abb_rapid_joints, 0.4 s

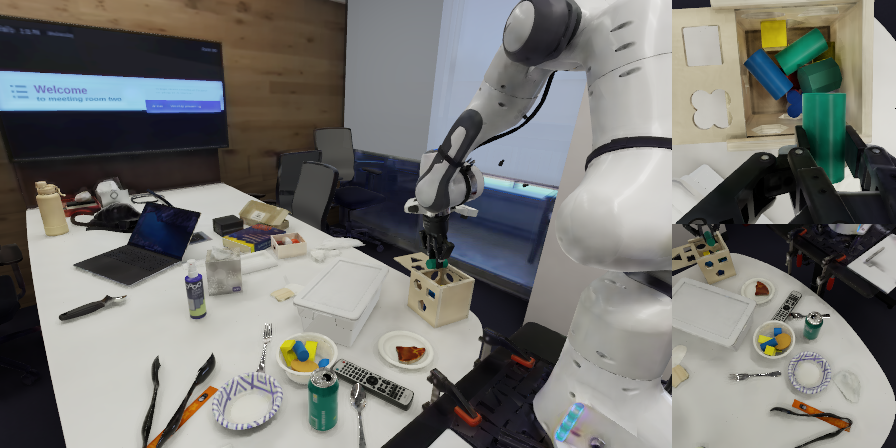R joints -32 27 1 -126 -21 153 -85, 473 -293 198, -5 -14 -99, -95 32 0, 30. Camera -35 572 662, 70 -62 -34, -66 -75 2
MoveAbsJ [-31.7,26.8,1.0,-125.9,-20.7,152.9,-84.6], vmax, fine, tool0;
g_MoveTo 29.9;

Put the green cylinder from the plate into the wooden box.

MoveAbsJ [-32.2,30.0,0.4,-122.4,-22.4,153.4,-87.3], vmax, fine, tool0;
g_MoveTo 0.0;
